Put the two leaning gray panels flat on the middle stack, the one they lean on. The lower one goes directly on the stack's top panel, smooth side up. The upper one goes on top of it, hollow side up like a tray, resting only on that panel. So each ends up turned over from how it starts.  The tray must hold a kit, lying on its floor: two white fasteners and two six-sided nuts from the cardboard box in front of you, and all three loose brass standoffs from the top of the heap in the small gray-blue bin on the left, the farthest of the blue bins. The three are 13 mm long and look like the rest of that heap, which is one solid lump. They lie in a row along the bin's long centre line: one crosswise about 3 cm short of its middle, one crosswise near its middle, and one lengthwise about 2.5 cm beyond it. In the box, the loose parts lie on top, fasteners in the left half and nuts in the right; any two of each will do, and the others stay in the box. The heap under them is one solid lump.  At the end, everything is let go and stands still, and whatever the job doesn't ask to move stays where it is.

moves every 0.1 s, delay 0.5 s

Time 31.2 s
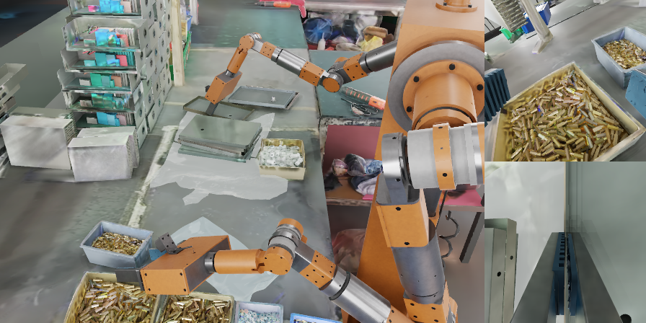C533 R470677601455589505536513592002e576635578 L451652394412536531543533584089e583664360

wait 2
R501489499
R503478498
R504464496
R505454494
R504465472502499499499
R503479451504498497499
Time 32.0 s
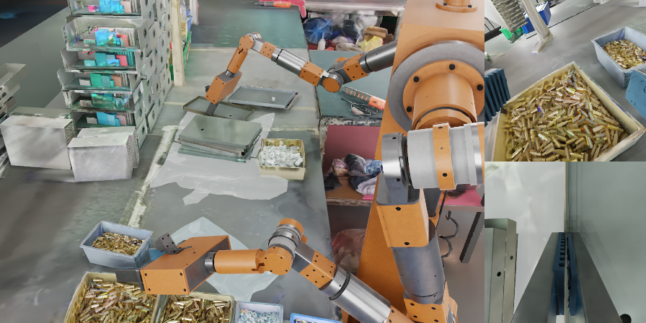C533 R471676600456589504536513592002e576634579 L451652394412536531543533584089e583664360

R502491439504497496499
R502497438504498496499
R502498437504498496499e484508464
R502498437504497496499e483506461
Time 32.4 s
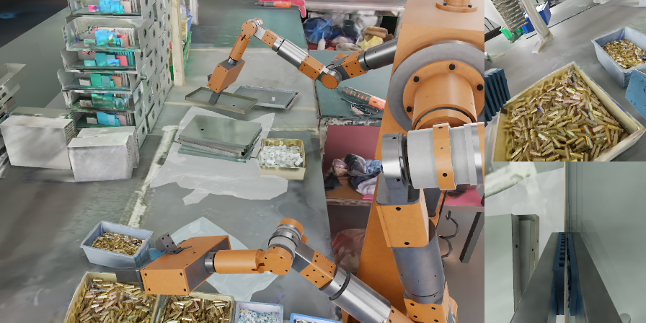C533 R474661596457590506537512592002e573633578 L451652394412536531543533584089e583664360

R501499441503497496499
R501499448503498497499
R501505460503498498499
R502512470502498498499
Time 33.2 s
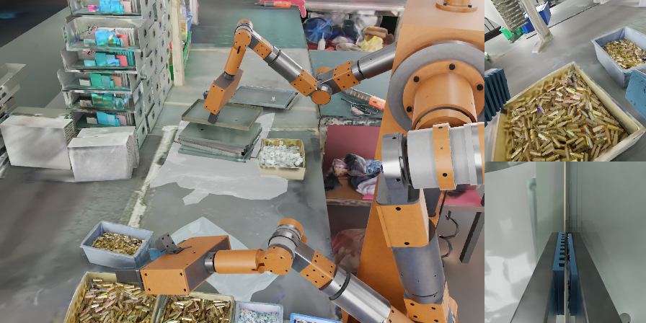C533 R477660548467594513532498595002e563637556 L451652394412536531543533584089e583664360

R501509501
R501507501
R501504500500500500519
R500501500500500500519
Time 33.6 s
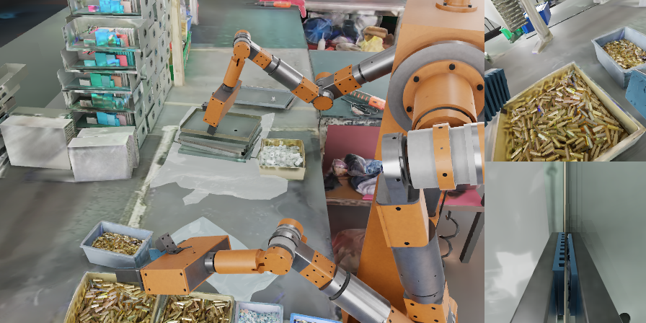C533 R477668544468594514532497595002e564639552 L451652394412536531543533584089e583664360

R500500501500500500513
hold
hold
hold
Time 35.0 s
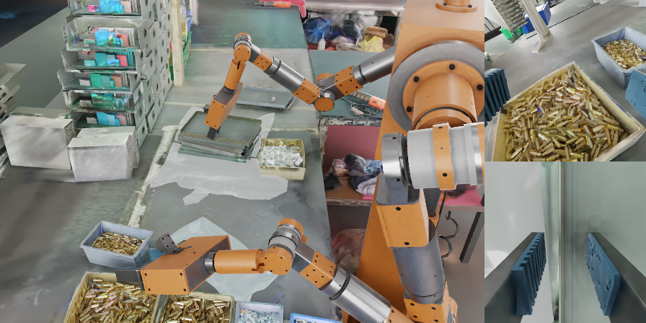C533 R477664545468594515532496595034e564639552 L451652394412536531543533584089e583664360

hold
hold
R508492498
R515484495
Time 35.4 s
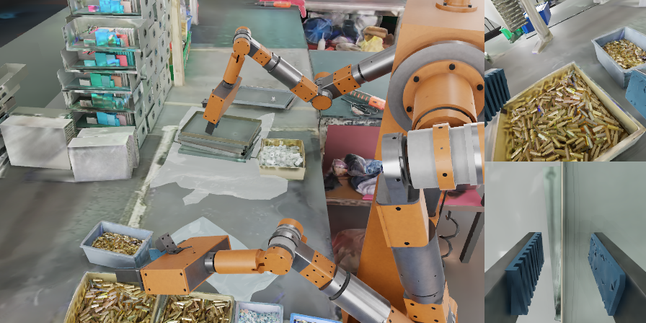C533 R477663545468594514531496595034e563638551 L451652394412536531543533584089e583664360

R531487492500496500514
R547493491499493500514
R557498490499492501522
R561499490499492501516
R560500490498492500521
R556500490498492500513
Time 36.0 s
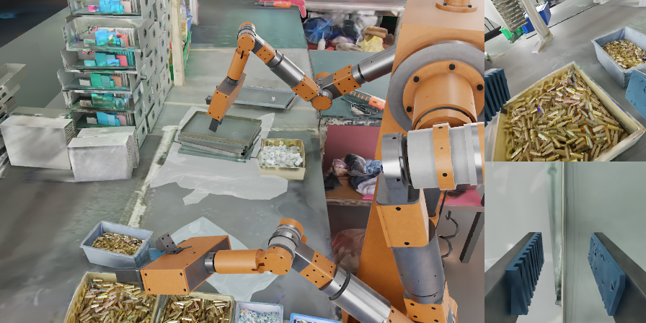C533 R484658542467594513529496596041e566640552 L451652394412536531543533584089e583664360

R546499492499493500514
R538499494500495500509
R526499496500497500508e514508496
R518500497499498500500e511506495
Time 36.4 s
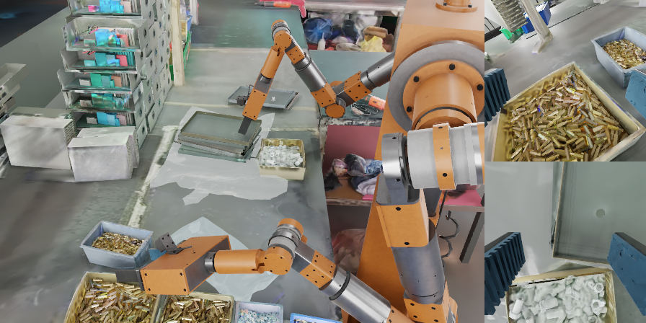C533 R509657538466594507517499599070e577648555 L451652394412536531543533584089e583664360

R508500498
R502500499
hold
hold
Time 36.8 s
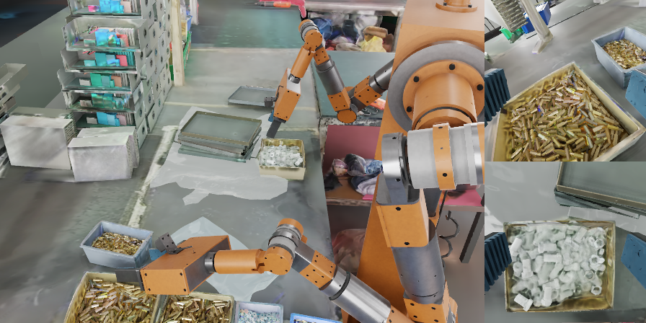C533 R526657535466594503509500600086e586652556 L451652394412536531543533584089e583664360

R502505492500499495485
R505510484500498489485
R507514476499498485469
R507515473499498483475
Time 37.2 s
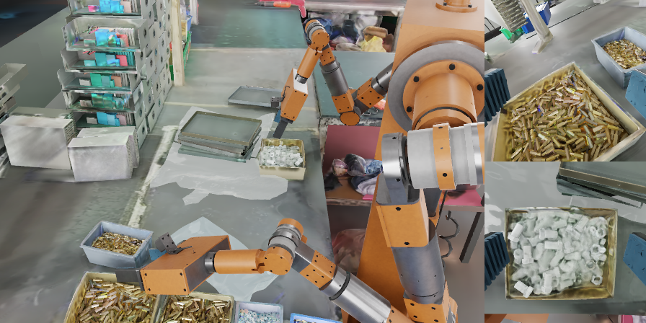C533 R528657535466594503508500600087e587653554 L451652394412536531543533584089e583664360

R506517474499498483466
R506518476499498485477
R504517486499499492486
R501515495499499498495
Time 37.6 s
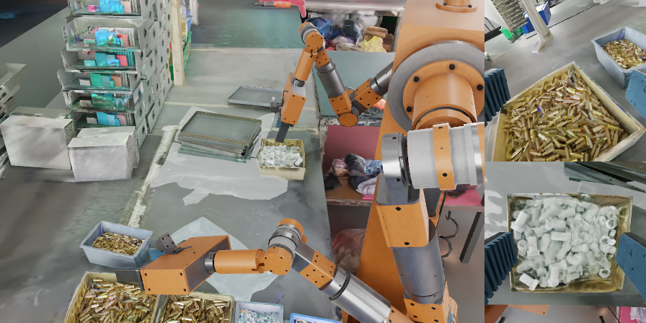C533 R530661529480598501507500600066e584653550 L451652394412536531543533584089e583664360

R500508499
R501502500
hold
hold
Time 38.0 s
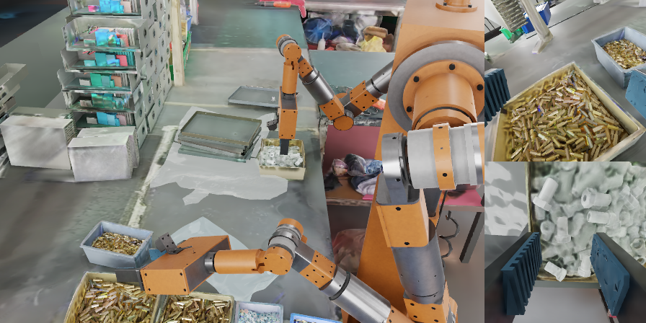C533 R532668520499600500504500600034e580652544 L451652394412536531543533584089e583664360

R501502501500498500491
R502503501500496500491
R502503502501495500495
R501503501501495500500
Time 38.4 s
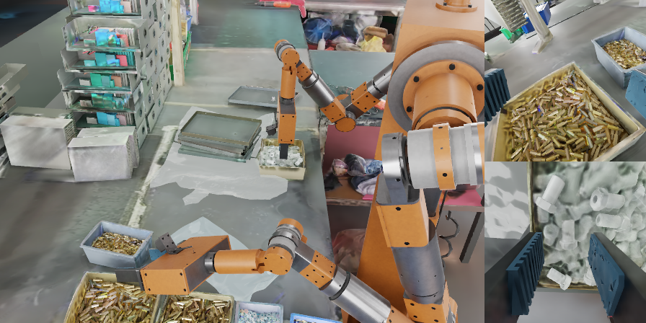C533 R532670520499600500504501600033e581653544 L451652394412536531543533584089e583664360

R501503500
R501504500
R500504500
R500504500
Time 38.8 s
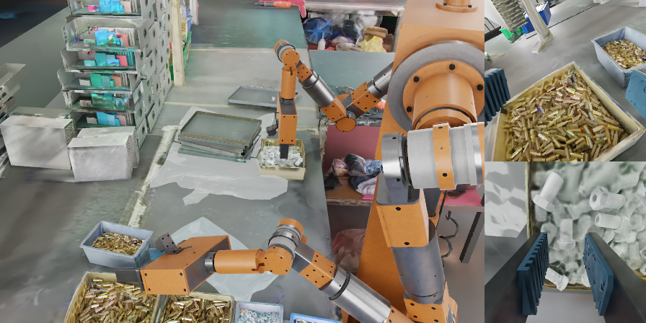C533 R533671521499600500499500600025e581653544 L451652394412536531543533584089e583664360

R500504501
R501504500
R500504500
R500504500
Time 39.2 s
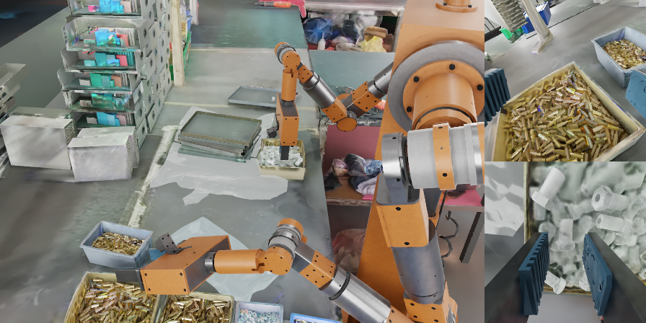C533 R533672521499600500497500600025e582653545 L451652394412536531543533584089e583664360

R500504500
R501504500
R501503500
R500503500
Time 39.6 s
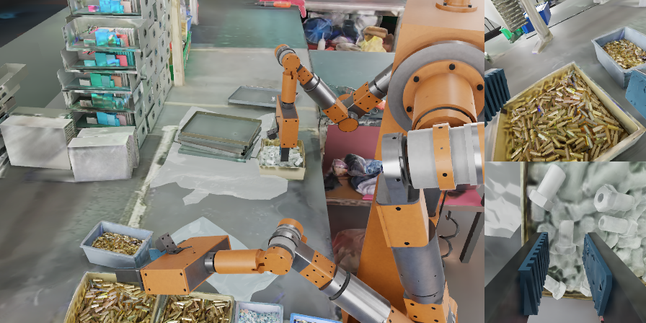C533 R533674521499600500496500600025e583654545 L451652394412536531543533584089e583664360

R500504500
R500503500
R500501500500500500475
R500500500500500500475
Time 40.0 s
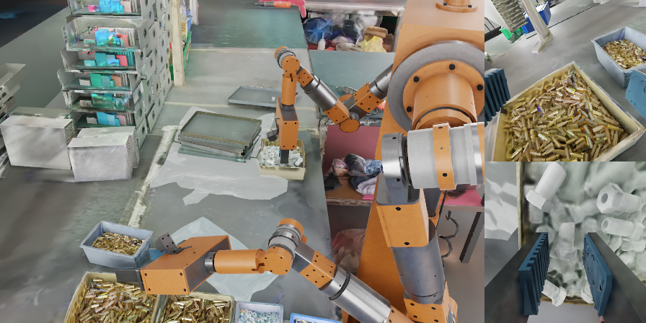C533 R533675521499600500497500600025e584654545 L451652394412536531543533584089e583664360

R500501500500500499485
R500500500500500500485
R500500500500500500485
hold
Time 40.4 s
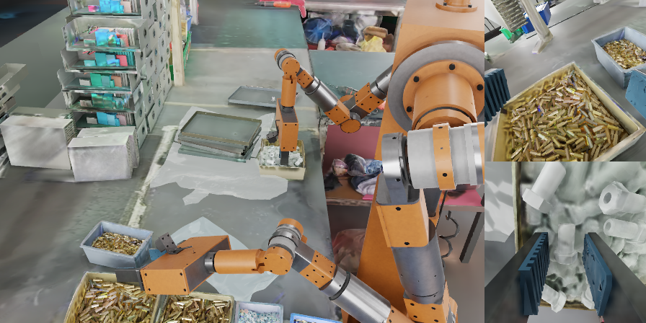C533 R533676521499600500497500600016e585655545 L451652394412536531543533584089e583664360

R500499500
R500498500
hold
R499488500
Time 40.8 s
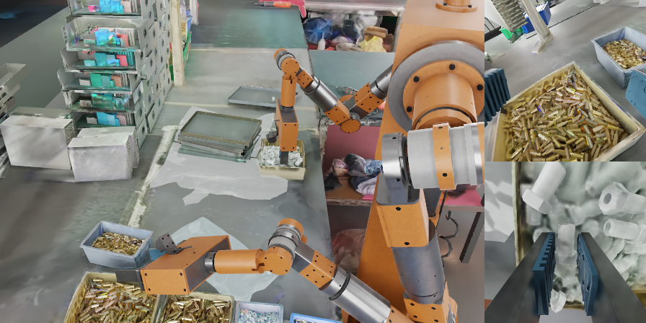C533 R534676521500600500496500600015e583653546 L451652394412536531543533584089e583664360

R498477500
R491466508
R486461517
R476475535
R469490550
R470497557
R470498556
R473498552
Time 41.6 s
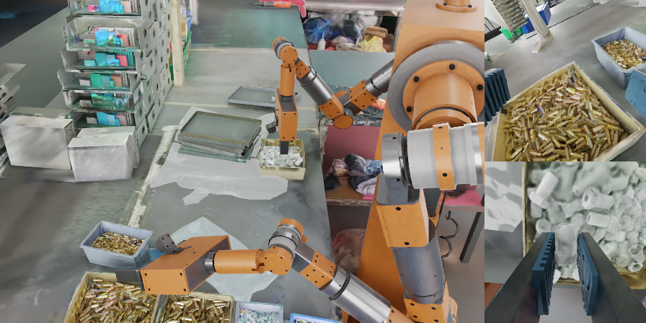C533 R531664524501600501496499600015e577649549 L451652394412536531543533584089e583664360

R475498548
R479502539
R484505531
R492509516
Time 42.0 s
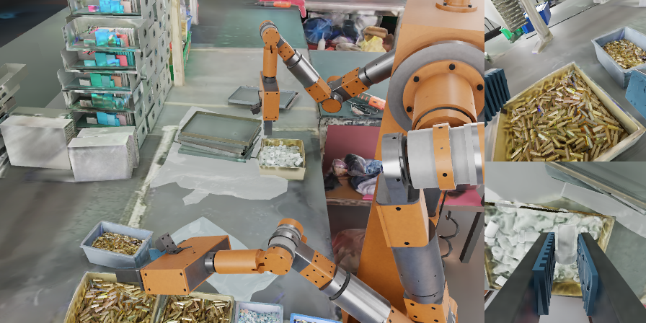C533 R516662548500600500496500600015e571641562 L451652394412536531543533584089e583664360

R498512505
R501511500
R501509499
R500505500500500500514
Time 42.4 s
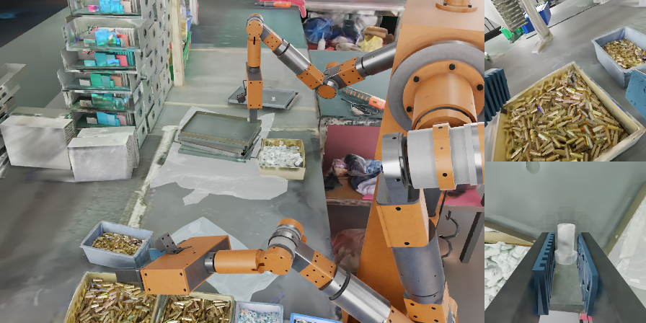C533 R508663563500600500496500600015e570636569 L451652394412536531543533584089e583664360

R500501500500500500510
R500500500500500500506
hold
hold
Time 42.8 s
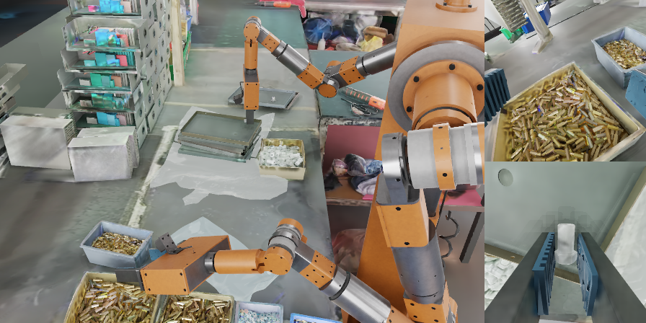C533 R507667563499600500497500600017e571637571 L451652394412536531543533584089e583664360

hold
hold
hold
hold
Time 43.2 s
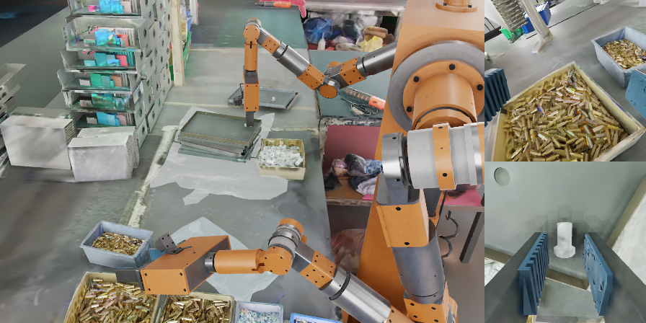C533 R507667563499600500497500600025e571637570 L451652394412536531543533584089e583664360

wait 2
R503491498
R506481496
R515485484500503500500
R524492472500506501500
R531499462500508501500
R535502457500509500500
R536502455499508500505
R536502455499508500505
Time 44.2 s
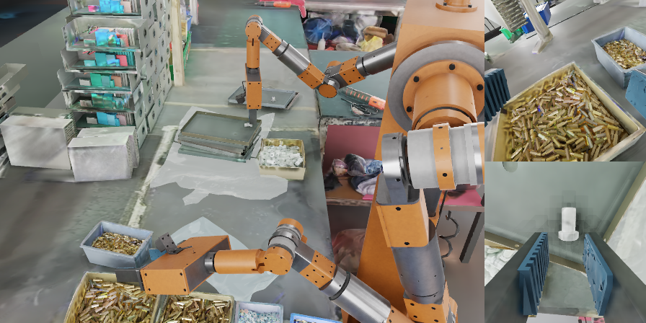C533 R511662561499600501499499600025e572638568 L451652394412536531543533584089e583664360

R533503459499508500500
R530504463500507500500
R522511474500505500500
R516518483
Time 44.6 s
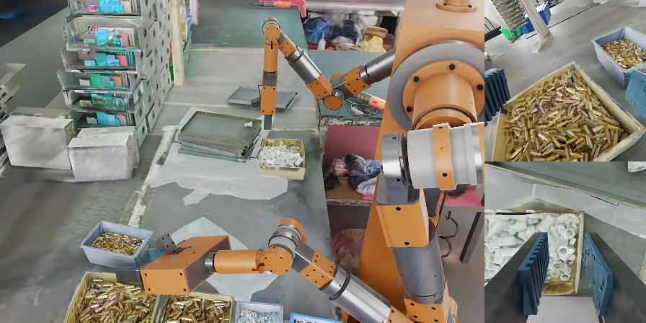C533 R527662542499600501513499599028e576646558 L451652394412536531543533584089e583664360

R510517492
R506514497
R503507499
R501502500
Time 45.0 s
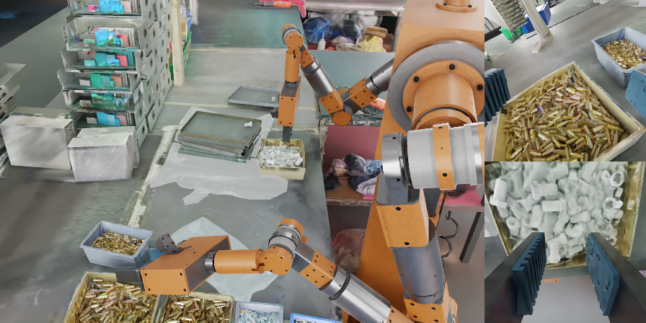C533 R537664529499600500521500598029e581652549 L451652394412536531543533584089e583664360

hold
hold
R500502500500501500489
R500504501500501500489
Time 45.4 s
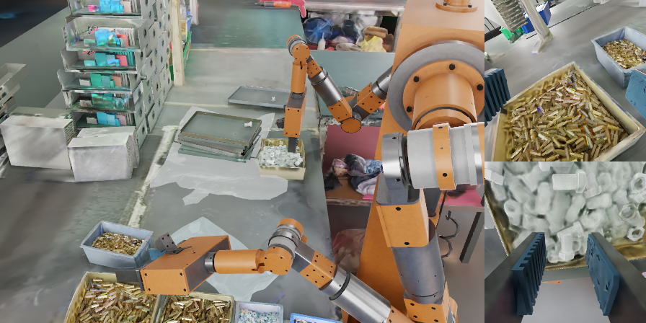C533 R540669527499600500522500598029e586655546 L451652394412536531543533584089e583664360

R500504501500500500494
R500504501
R501504500
R501504499
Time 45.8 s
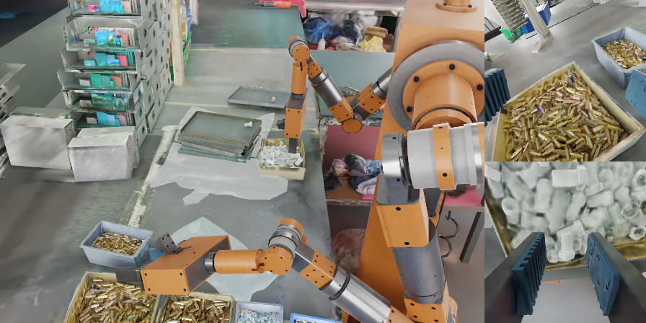C533 R540670527499600500523500597023e587655546 L451652394412536531543533584089e583664360

R500504500
R500504500
R500504500
R500504500
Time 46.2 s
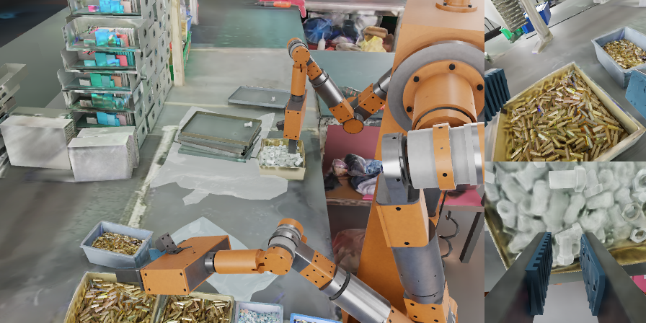C533 R540671527499600500523500597020e588656546 L451652394412536531543533584089e583664360

R500504500
R500504500
R500504500
R501504500
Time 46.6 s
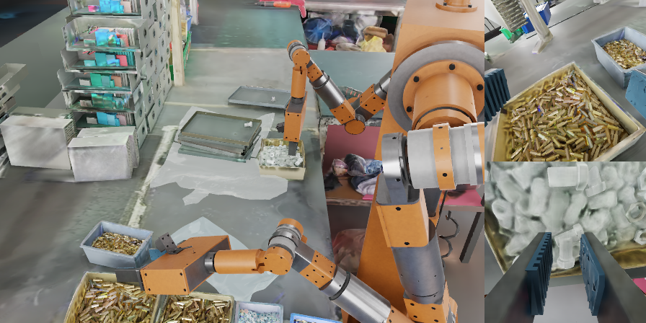C533 R540673527499600500523500597020e589656546 L451652394412536531543533584089e583664360

R501504500
R500504500
R500503500
R500501500500500500480
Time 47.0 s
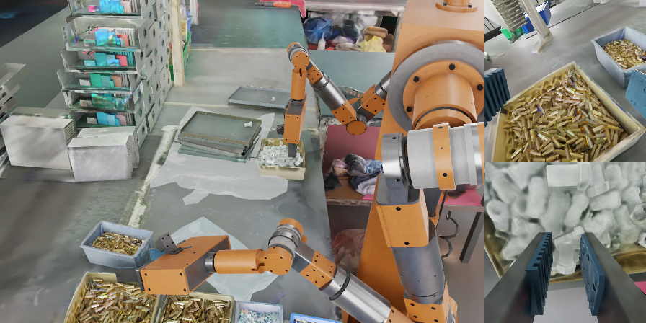C533 R540675527499600500523500597020e591657546 L451652394412536531543533584089e583664360

R500500500500500500480
R500500500500500500490
R500500500500500500491
R500500500500500500491
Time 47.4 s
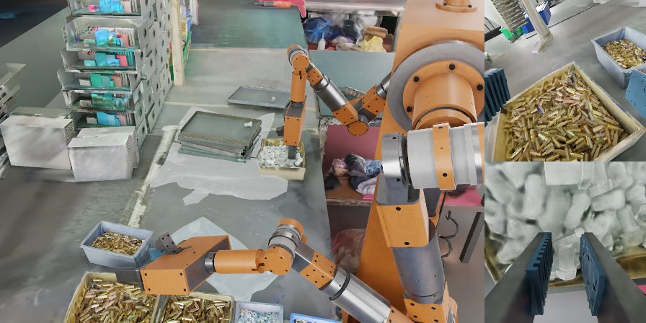C533 R540676527499600500523500597020e592657546 L451652394412536531543533584089e583664360

R500500500500500500491
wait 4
R499489501
R498478501
R489467506
R483460512
R467473526
R455490537
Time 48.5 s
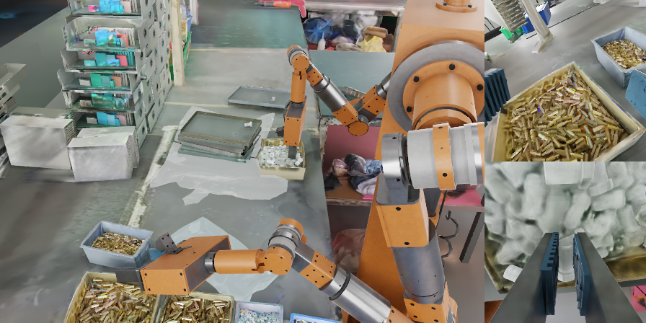C533 R542675527501600500523499597010e589656547 L451652394412536531543533584089e583664360

R454497542
R454498542
R454498542
R454498542
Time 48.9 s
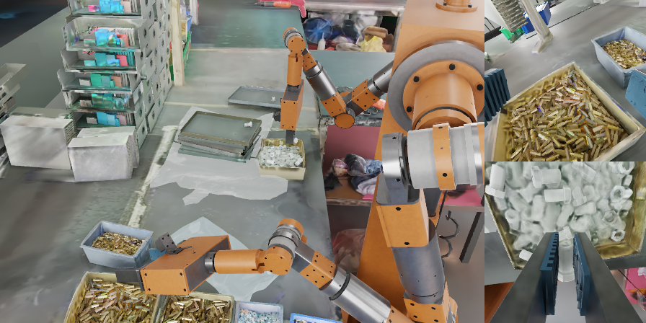C533 R531662535500600500522500598010e578649552 L451652394412536531543533584089e583664360

R458498539
R462498535
R470502527
R476506521
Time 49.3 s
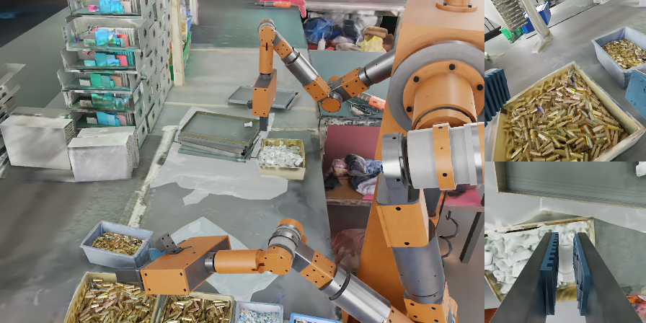C533 R513662550500600500522500598010e570641560 L451652394412536531543533584089e583664360

R488511511
R498512503
R500511500
R500509500
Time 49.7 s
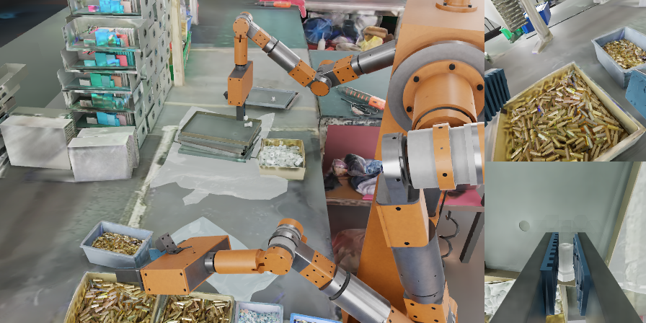C533 R497662564499600500523500597010e563632566 L451652394412536531543533584089e583664360

R500505500500500500514e501504494
R501502500500500500510e500503495
R500500498499500500505
hold
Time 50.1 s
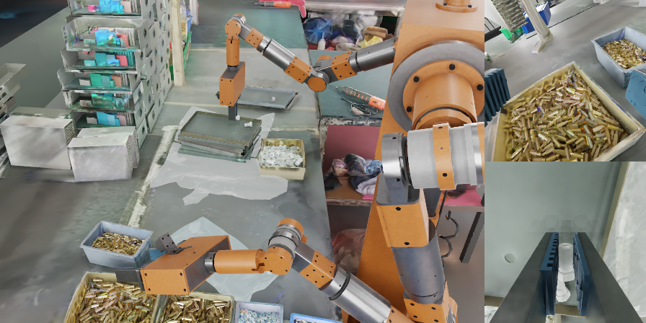C533 R493666567499600500523500597010e562630566 L451652394412536531543533584089e583664360

hold
hold
hold
hold
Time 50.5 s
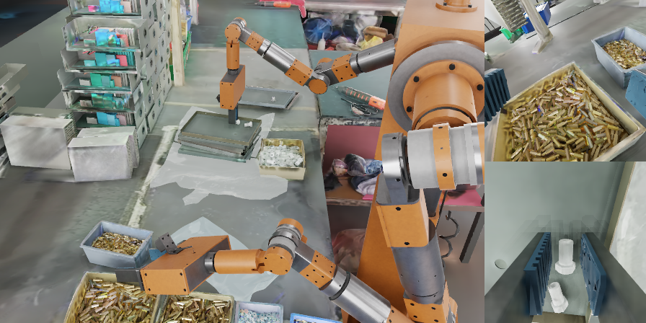C533 R494667568499600501523500597020e562631566 L451652394412536531543533584089e583664360

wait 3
R504490498500499500500
R507480497500498501500
R520485489499490507500
R534493480499482511500
R547501476498477513506
R550503473498474515506
R553504473498474515507
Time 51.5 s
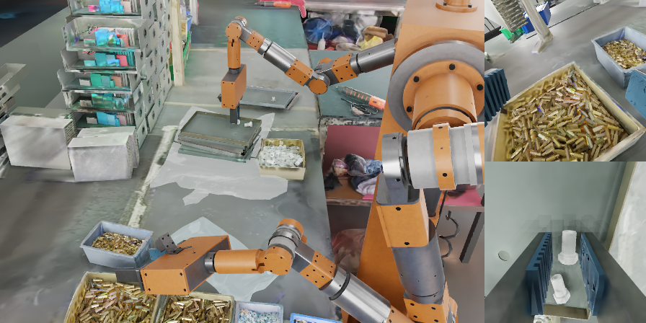C533 R496664566500600500521500598020e565633566 L451652394412536531543533584089e583664360

R553504472498474515500
R549507475498477513500
R545510477498479512500
R531520486499488507500
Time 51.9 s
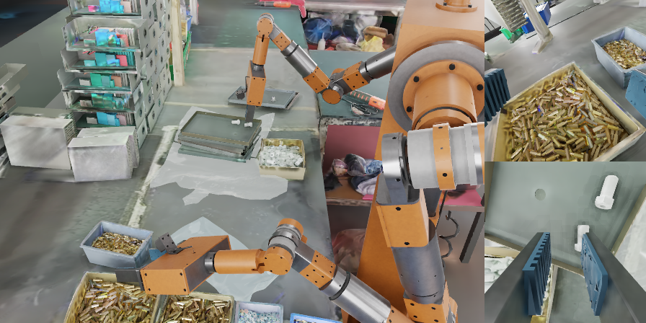C533 R512661556480598493487504599025e581644568 L451652394412536531543533584089e583664360

R519530494500496502500
R509525497
R506518499
R503509499e506503494
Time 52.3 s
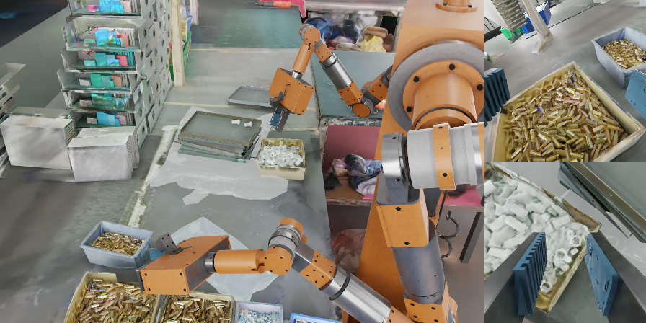C533 R532663545464591479451501587029e606654569 L451652394412536531543533584089e583664360

R502503499e500502495
hold
hold
hold
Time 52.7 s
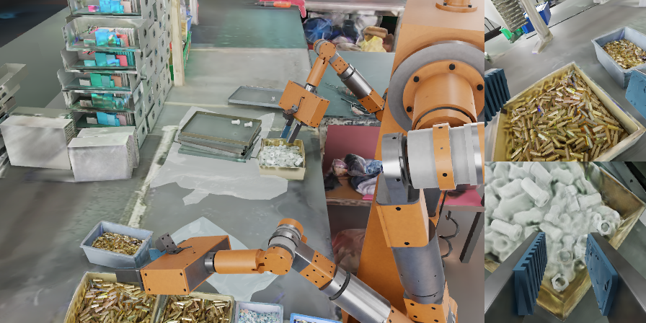C533 R536672543462590478448499586029e621658567 L451652394412536531543533584089e583664360

R500501501500500500495
R499503501500501500495
R500504501
R500504500
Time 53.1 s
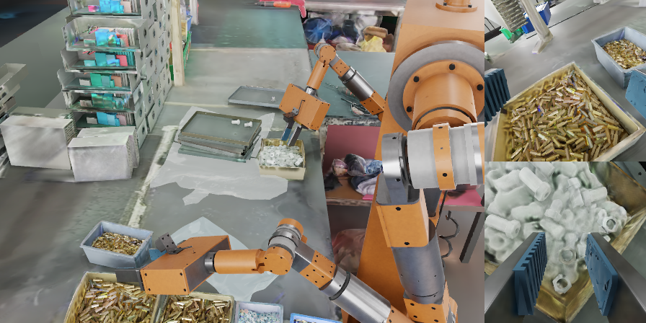C533 R537673543463590478448500585029e622658566 L451652394412536531543533584089e583664360

R500505500
R500505500
R501504500
R500503500
R500504500
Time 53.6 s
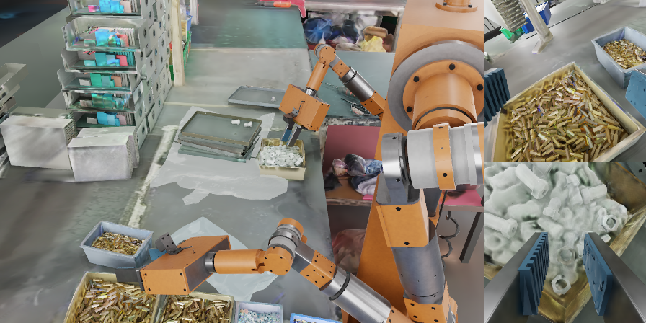C533 R537675543463590478449499586025e623659565 L451652394412536531543533584089e583664360

R500504500
R501504500
R500504500
R500504500
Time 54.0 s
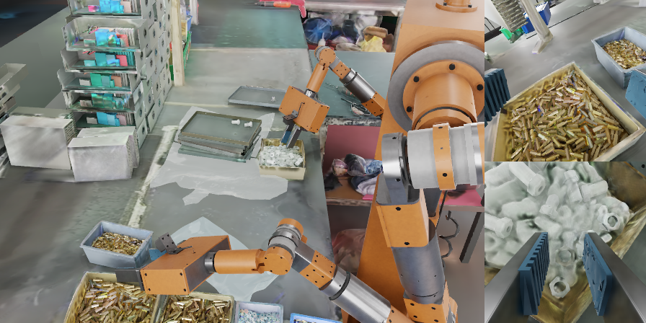C533 R537676544462590479449499586025e624659565 L451652394412536531543533584089e583664360

R500505500
R500504500
R501504500
R500504500
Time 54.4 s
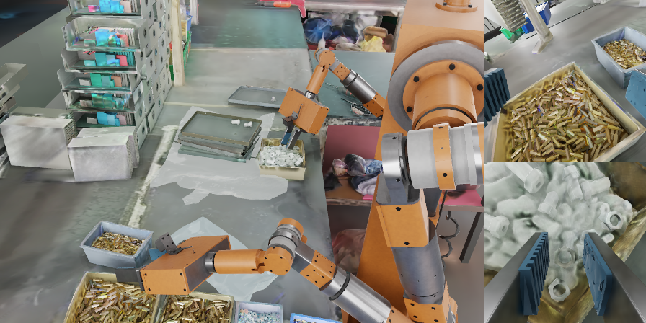C533 R537678543462590478449499586025e625659565 L451652394412536531543533584089e583664360

R500504500
R500503500500500500475
R500500500500500500475
R500500500500500500482
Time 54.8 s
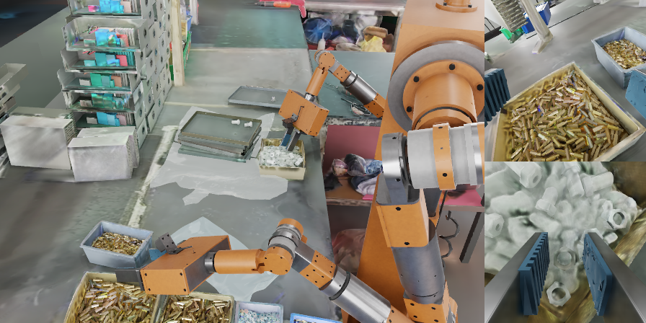C533 R537679543462590478449499586025e626659564 L451652394412536531543533584089e583664360

R500500500500500500482
R501499500500500500482
R501498500
hold
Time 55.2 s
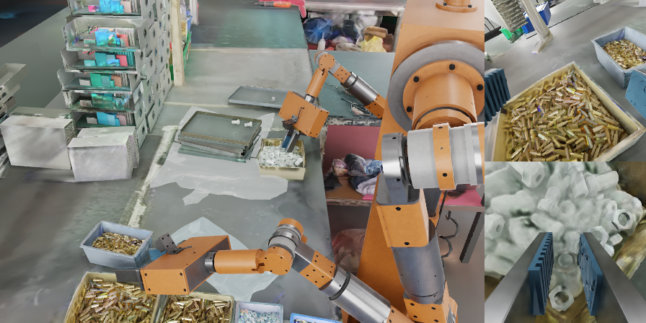C533 R537680543462590478449500586019e627659564 L451652394412536531543533584089e583664360

hold
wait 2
R499491501
R499480501
R496466501
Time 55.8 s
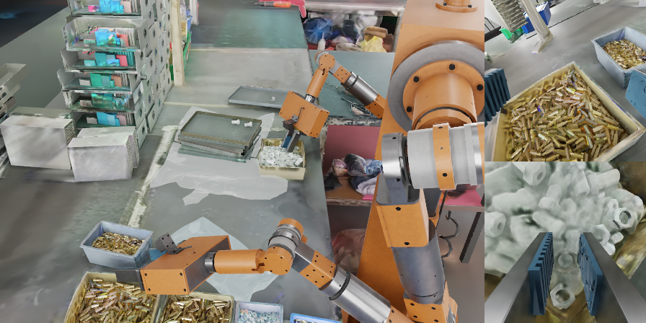C533 R537679543463590478449500586018e625659564 L451652394412536531543533584089e583664360

R494457502
R474463507
R456473512
R448485514
R446494514
R452498512
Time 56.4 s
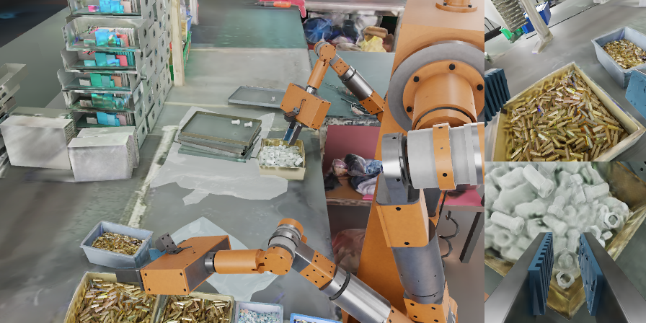C533 R535666544464591478449501586018e613656567 L451652394412536531543533584089e583664360

R458498511
R470505507
R480512505
R491514502
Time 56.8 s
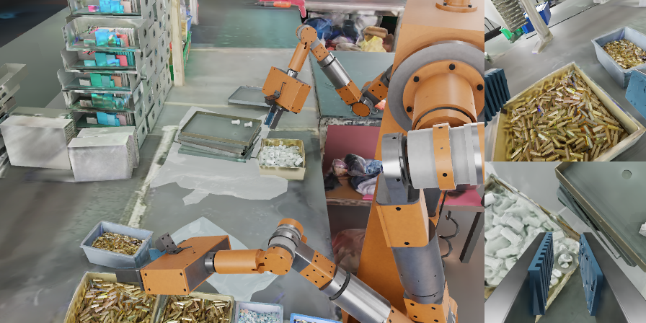C533 R517661549463590478450500586018e598652570 L451652394412536531543533584089e583664360

R498513500
R501510499
R501508500
R500505500500500500514
